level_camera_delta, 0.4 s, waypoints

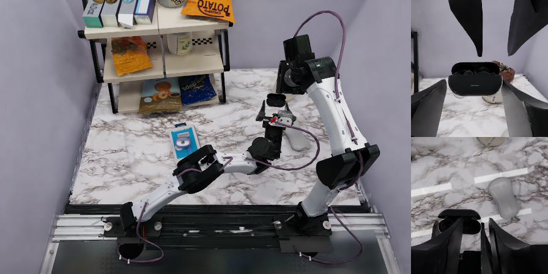R 289 672 586, 14 76 64, 99 -7 -13, 34. L 258 721 558, 14 -40 91, 98 -6 -18, 69. Camera 959, 1 86 50, 100 -1 0

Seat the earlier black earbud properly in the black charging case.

R498504494504504506499 L501504503500499507459
